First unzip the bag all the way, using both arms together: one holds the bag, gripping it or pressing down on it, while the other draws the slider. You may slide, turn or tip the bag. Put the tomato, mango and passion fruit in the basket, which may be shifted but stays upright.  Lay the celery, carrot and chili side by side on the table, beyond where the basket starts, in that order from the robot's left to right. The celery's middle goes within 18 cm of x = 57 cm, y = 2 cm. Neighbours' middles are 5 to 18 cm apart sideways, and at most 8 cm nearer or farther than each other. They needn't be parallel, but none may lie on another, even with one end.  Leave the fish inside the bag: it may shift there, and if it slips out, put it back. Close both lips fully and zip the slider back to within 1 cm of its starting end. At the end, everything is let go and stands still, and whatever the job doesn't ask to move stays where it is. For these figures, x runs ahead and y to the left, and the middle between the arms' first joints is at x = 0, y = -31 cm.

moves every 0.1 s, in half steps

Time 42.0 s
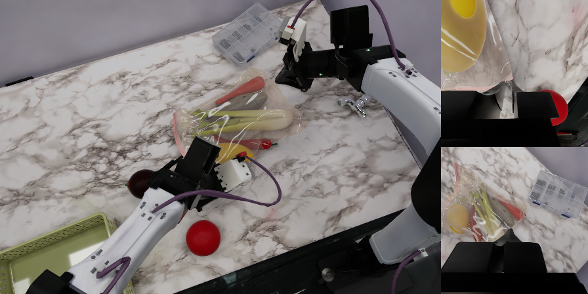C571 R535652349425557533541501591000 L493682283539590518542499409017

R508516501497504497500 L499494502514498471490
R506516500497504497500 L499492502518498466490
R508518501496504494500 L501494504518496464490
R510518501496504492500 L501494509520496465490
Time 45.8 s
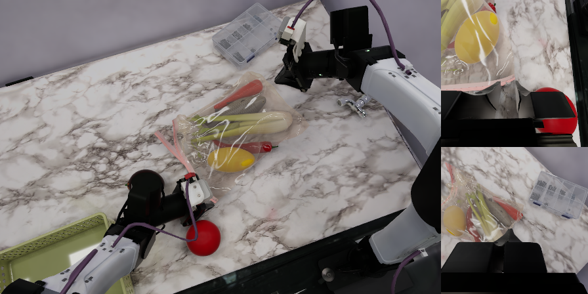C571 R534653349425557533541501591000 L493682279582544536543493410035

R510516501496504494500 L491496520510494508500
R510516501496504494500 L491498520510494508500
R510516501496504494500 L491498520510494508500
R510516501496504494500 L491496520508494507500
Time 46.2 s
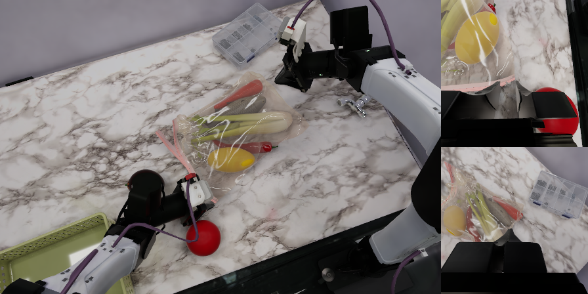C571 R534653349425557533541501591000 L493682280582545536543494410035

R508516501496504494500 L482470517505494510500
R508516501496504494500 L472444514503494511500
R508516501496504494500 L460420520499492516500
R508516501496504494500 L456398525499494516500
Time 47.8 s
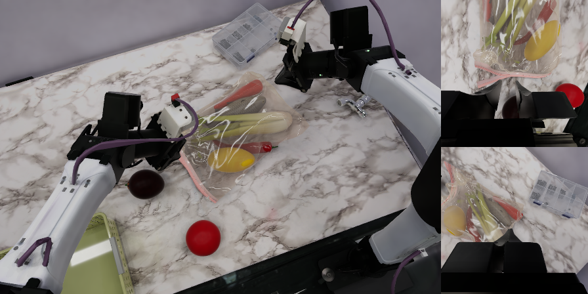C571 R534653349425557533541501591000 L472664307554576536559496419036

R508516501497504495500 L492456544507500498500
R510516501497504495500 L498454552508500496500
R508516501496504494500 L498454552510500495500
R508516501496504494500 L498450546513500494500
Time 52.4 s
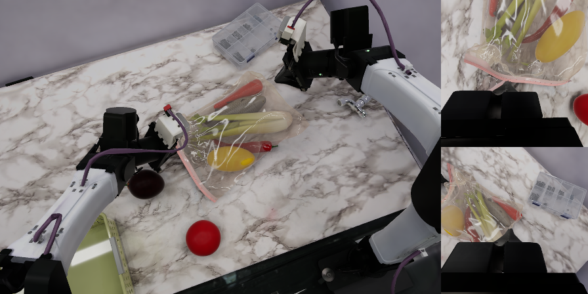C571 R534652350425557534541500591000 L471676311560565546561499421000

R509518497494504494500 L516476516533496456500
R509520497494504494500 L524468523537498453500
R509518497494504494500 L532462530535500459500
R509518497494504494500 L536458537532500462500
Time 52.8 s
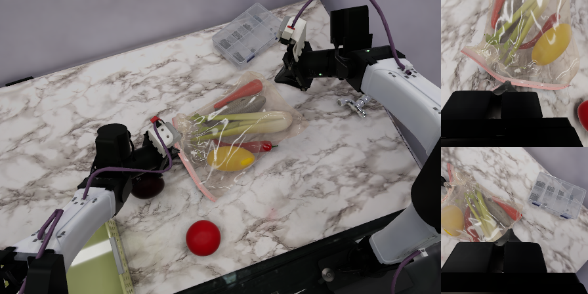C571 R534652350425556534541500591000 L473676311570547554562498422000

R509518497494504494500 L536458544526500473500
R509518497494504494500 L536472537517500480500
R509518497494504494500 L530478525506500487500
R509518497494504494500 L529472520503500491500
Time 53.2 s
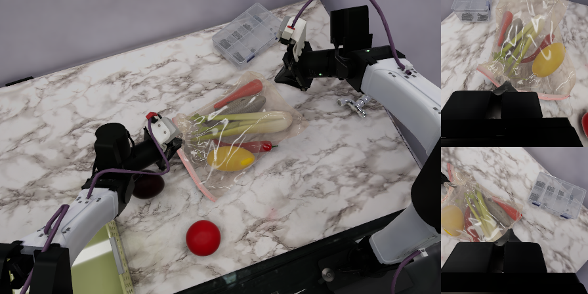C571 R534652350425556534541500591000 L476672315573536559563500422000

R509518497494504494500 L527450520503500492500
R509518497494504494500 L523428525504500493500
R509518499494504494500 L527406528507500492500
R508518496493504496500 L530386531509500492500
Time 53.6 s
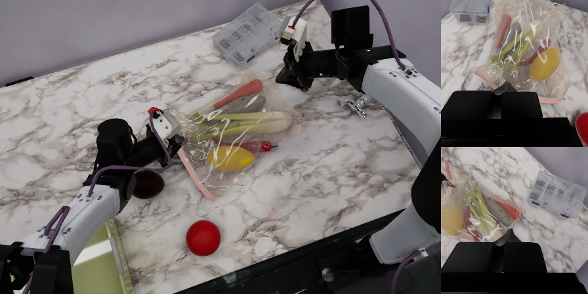C571 R535653350425557534541500591000 L478669316573537557563495422000

R507518498495504496500 L541364537513500492500
R506518496495504496500 L551348544517500493500
R504518493493502496500 L549366537519502494500
R496520486491500497500 L556368535519504494500
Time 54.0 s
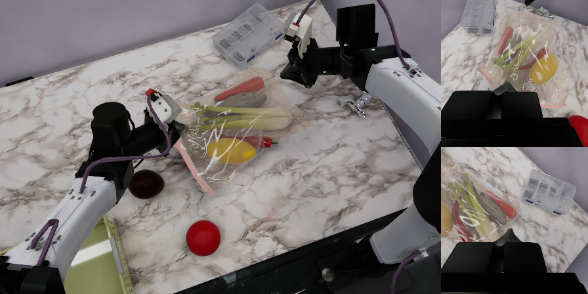C571 R538652353428557539545496589000 L480658320573536558564495423000

R488520479488496498500 L559374530515504494500
R483522475487494500500 L568372535513504494500
R483520475487496502500 L568374537510502495500
R489512482489498503500 L555398537
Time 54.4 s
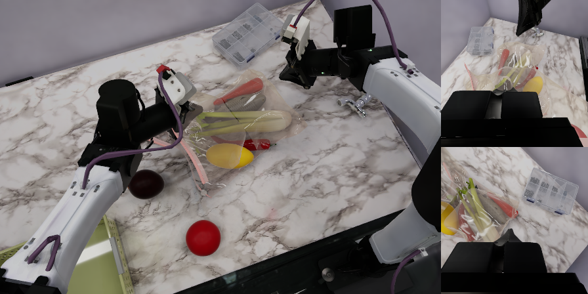C571 R537653353428558538544496590000 L491641325577529557560500420000

R489512482489498503500 L547420541496492499500
R490512480489498503500 L553444545494492500500
R489512482489498503500 L560468547489492503500
R489512482489498503500 L564488549487492502500
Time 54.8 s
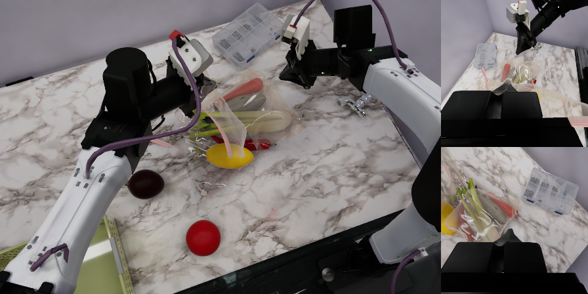C571 R537653353428558538544496590000 L499627331577526558559503420000

R490512480489498503500 L563492551484490503500
R489512482489498503500 L558496547487490502500
R490512480489498503500 L553498543489490503500
R489512482489498503500 L522510522489492501500
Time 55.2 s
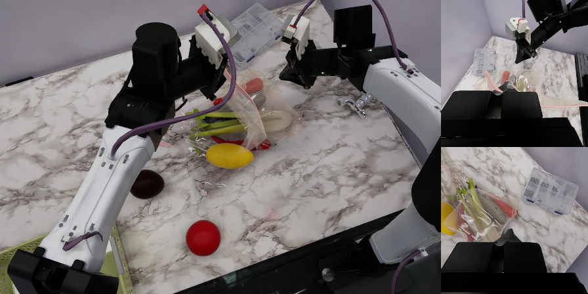C571 R537653353428558538544496590000 L509624338577528558560501420000

R489512482489498503500 L496516507491492501500
R490512480489498503500 L475516492493492502500
R490512480489498503500 L468512487496492501500
R490512480489498503500 L465490484501494498500
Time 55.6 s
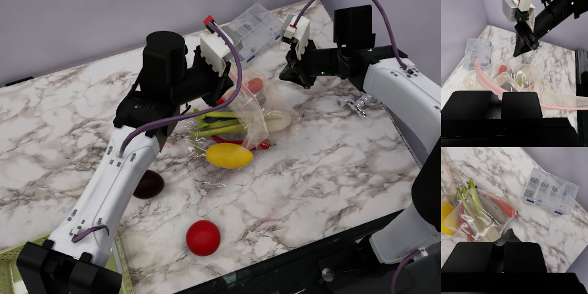C571 R537653353428558538544496590000 L508633336576536555560495420000

R490512480489498503500 L465456491509494497500
R490512480489498503500 L468438496515494494500
R490512480489498503500 L474438496516496495500
R490512480489498503500 L477450492513498494500
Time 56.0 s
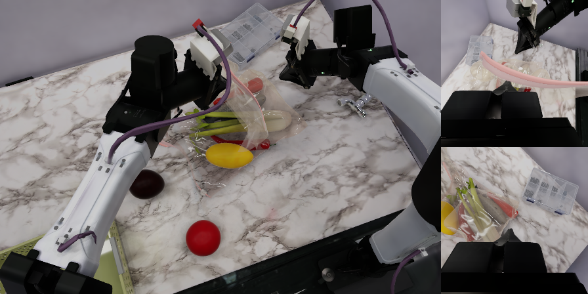C571 R537653353428558538544496590000 L504631334575535557562496421000

R490512480489498503500 L479460493510498495500
R490512480489498503500 L478464495509498497500
R490512480489498503500 L482462498509498497500
R489512482489498503500 L487460500511498497500
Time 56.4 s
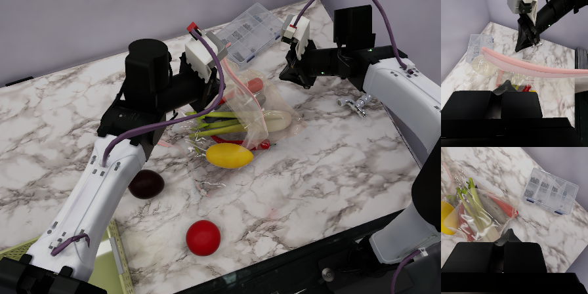C571 R537653353428558538544496590000 L503632333575535557562495422000

R490512480489498503500 L491458501512498496500
R490512480489498503500 L493460502511498497500
R490512480489498503500 L493460502511498497500
R490512480489498503500 L493460502511498497500
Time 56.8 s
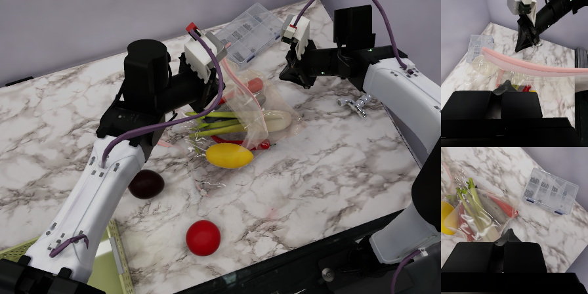C571 R537653353428558538544496590000 L502632333575535557562496422000

R490512480489498503500 L493462502509498497500
R490512480489498503500 L492472504507498498500
R490512480489498503500 L495488503
R490512480489498503500 L499506504
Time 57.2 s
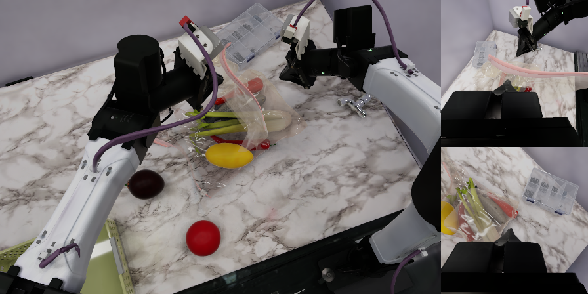C571 R537653353428558538544496590000 L501625333575530559562499422000

R490512480489498503500 L501510503
R490512480489498503500 L501510503
R490512480489498503500 L502510501
R490512480489498503500 L502510501
R490512480489498503500 L502510501
R490512480489498503500 L502510501
R490512480489498503500 L501508503
R490512480489498503500 L501508503
R490512480489498503500 L501508503
R490512480489498503500 L481518487494508513540
R490512480489498503500 L461530470487514527540
R490512480489498503500 L444538458483520539540
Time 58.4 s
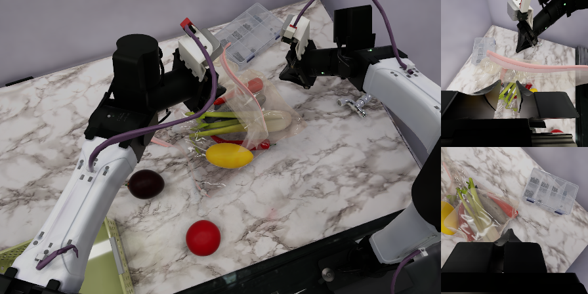C571 R537653353428558538544496590000 L499627331574537557561500421040

R490512480489498503500 L432540450479524544540
R490512480489498503500 L431554441476528547540
R490512480489498503500 L434568432472530547533
R490512480489498503500 L435580424469530549511
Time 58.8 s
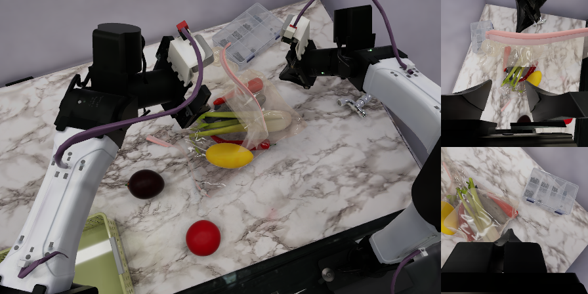C571 R537653353428558538544496590000 L489629326569555547552507415085

R490512480489498503500 L432580420467530548506
R490512480489498503500 L428576419468528551500
R490512480489498503500 L423572420472526552500
R490512480489498503500 L422572417474526553500
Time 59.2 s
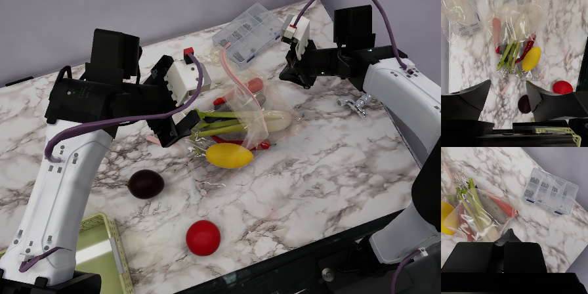C571 R537653353428558538544496590000 L480637317560573532540508409088

R490512480489498503500 L423572415475524551500
R490512480489498503500 L439558431480520540500
R490512480489498503500 L437558429483518539500
R490512480489498503500 L436546426487516538500
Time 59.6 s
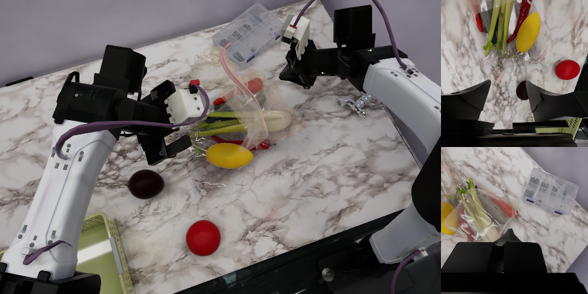C571 R537653353428558538544496590000 L472648308546587519529505405088

R490512480489498503500 L440534427492516535500
R490512480489498503500 L440524427497516535500
R490512480489498503500 L442524432499518534500
R490512480489498503500 L446528436502516532500
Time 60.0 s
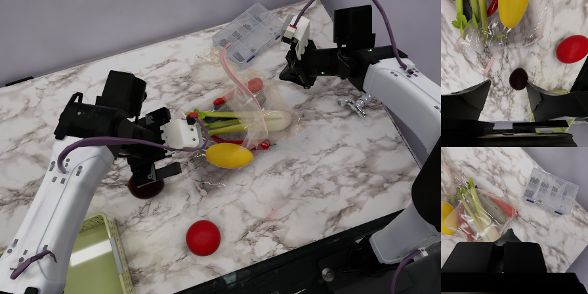C571 R537653353428558538544496590000 L463655297533594511522504403088

R490512480489498503500 L460520455503514524500
R490512480489498503500 L466516463503512522500
R490512480489498503500 L472512472504512518500
R490512480489498503500 L473516466503510518500
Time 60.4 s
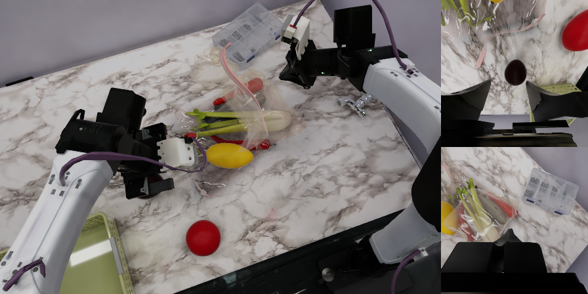C571 R537653353428558538544496590000 L458659292523597510518506402088

R490512480489498503500 L478512465501510517500
R490512480489498503500 L482506471502508513500
R490512480489498503500 L487504475503508511500
R490512480489498503500 L488502473501508511500
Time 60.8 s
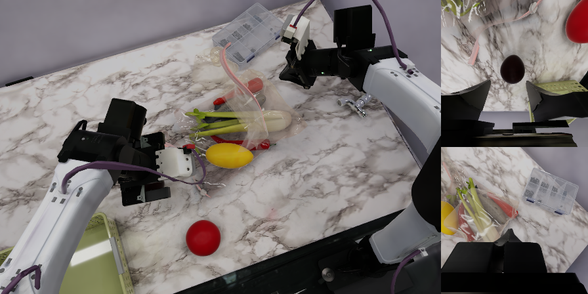C571 R537653353428558538544496590000 L455662289518598510515507401088

R490512480489498503500 L490502473501508511500
R490512480489498503500 L490502473499508510500
R490512480489498503500 L490504472499508508500
R490512480489498503500 L494500475500506506500
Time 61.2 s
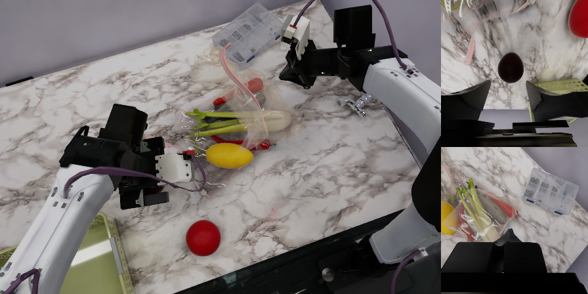C571 R537653353428558538544496590000 L454663288515598510513508401088

R490512480489498503500 L497498478501506504500
R490512480489498503500 L499494483
R490512480489498503500 L501494485
R490512480489498503500 L499494483
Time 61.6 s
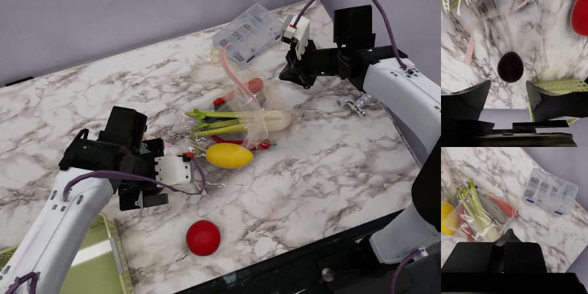C571 R537653353428558538544496590000 L453663288514598511512509401088

R490512480489498503500 L500494481
R490512480489498503500 L500494481
R490512480489498503500 L501496485
R490512480489498503500 L499500489
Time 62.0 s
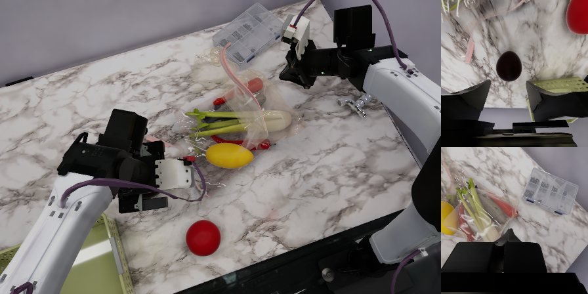C571 R537653353428558538544496590000 L453662286514598512510510401088

R490512480489498503500 L498504493
R490512480489498503500 L498504493
R490512480489498503500 L499504496
R490512480489498503500 L499504497
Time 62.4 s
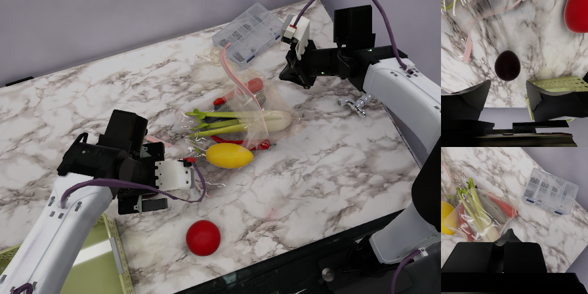C571 R537653353428558538544496590000 L453662285513599511510509401088

R490512480489498503500
R490512480489498503500
R490512480489498503500
R490512480489498503500
R490512480489498503500
R490512480489498503500
R490512480489498503500
R490512480489498503500
R490512480489498503500 L501528504
R490512480489498503500 L503550509
R490512480489498503500 L503554511
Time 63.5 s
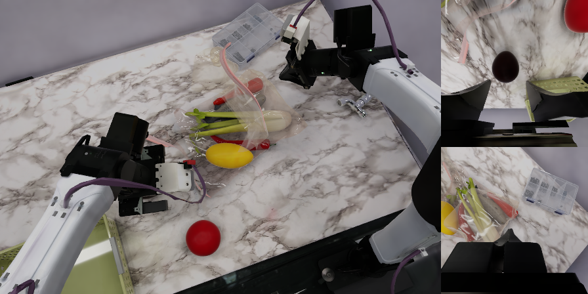C571 R537653353428558538544496590000 L453665284513599509510508401088

R490512480489498503500 L504556518
R490512480489498503500 L508550521
R490512480489498503500 L508544521
R490512480489498503500 L506540519
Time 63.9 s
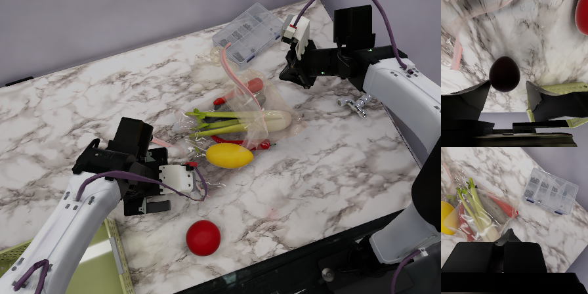C571 R537653353428558538544496590000 L453672285513599509510507401088

R490512480489498503500 L507534517
R490512480489498503500 L508530515
R490512480489498503500 L508530513
R490510480489498503500 L507530511
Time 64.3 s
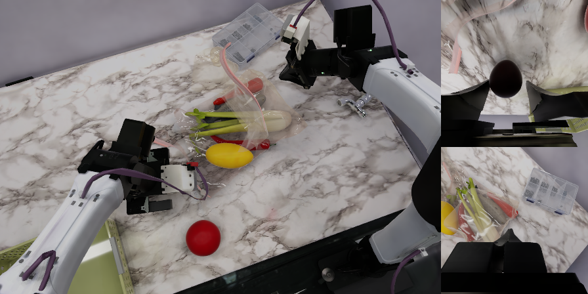C571 R537653353428558538544496590000 L454675286513599510510508401088

R490512480489498503500 L508532509
R490512480489498503500 L508528509
R490512480489498503500 L507520511
R490512480489498503500 L506516508
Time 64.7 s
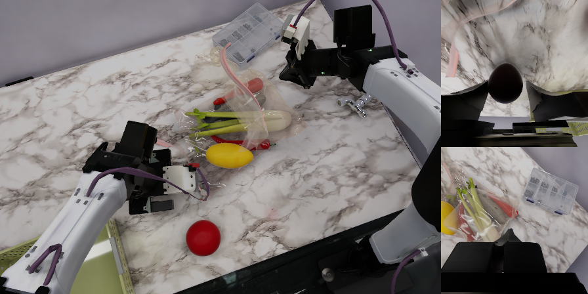C571 R537653353428558538544496590000 L454677287513599510510508401088

R490512480489498503500 L504512508
R490512480489498503500 L504512506
R490512480489498503500 L504512506
R490512480489498503500 L503510505
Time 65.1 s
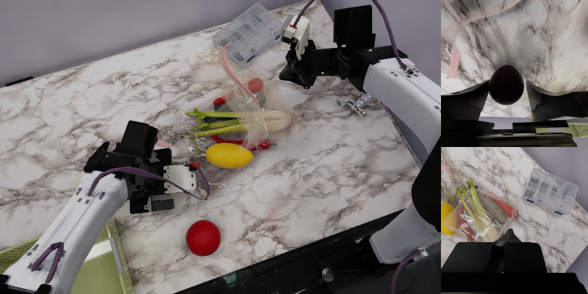C571 R537653353428558538544496590000 L454678287513599510509509401088

R490512480489498503500 L501508503
R490512480489498503500
R490512480489498503500
R490512480489498503500
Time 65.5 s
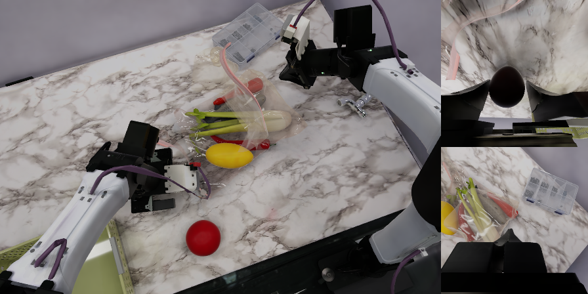C571 R537653353428558538544496590000 L454679288513599510510509401088

R490512480489498503500
R490512480489498503500
R490512480489498503500
R490512480489498503500 L501498498497500501460
R490512480489498503500 L501498498497500501460
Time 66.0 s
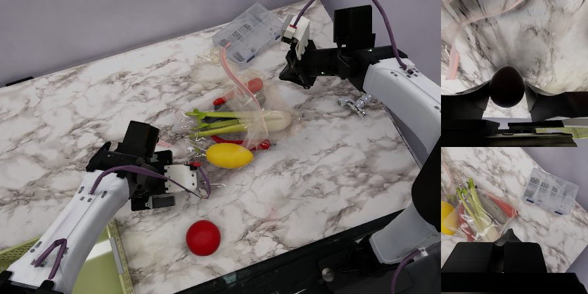C571 R537653353428558538544496590000 L454679288513599510510509401076

R490512480489498503500 L500498500498500499460
R490512480489498503500 L500498500498500499460
R490512480489498503500 L500498500498500499460
R490512480489498503500 L500498500498500499460
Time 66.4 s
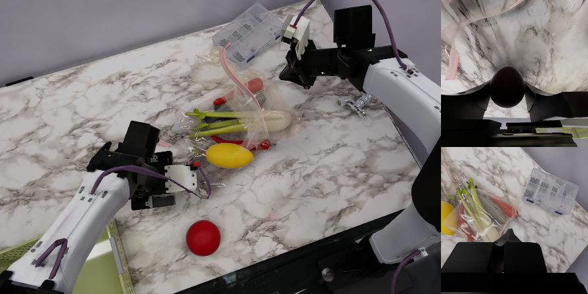C571 R537653353428558538544496590000 L454679288513599510510509401074

R490512480489498503500
R490512480489498503500
R490512480489498503500 L499478502
R490512480489498503500 L499458502
R490512480489498503500 L501434503
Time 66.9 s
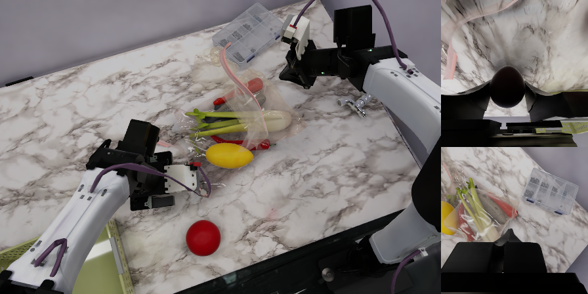C571 R537653353428558538544496590000 L454677287512599507510506401074

R490512480489498503500 L502416507
R490512480489498503500 L501430504
R490512480489498503500 L500448500
R490512480489498503500 L499466496505500497490
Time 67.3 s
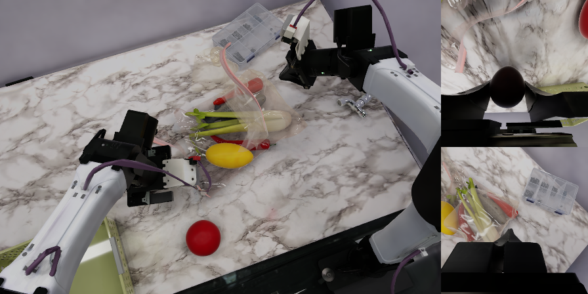C571 R537653353428558538544496590000 L454671288512599506510505401074

R490512480489498503500 L500470500507500498490
R490512480489498503500 L503468505509500497490
R490512480489498503500 L502470507511500497490
R490512480489498503500 L502478507509500497490
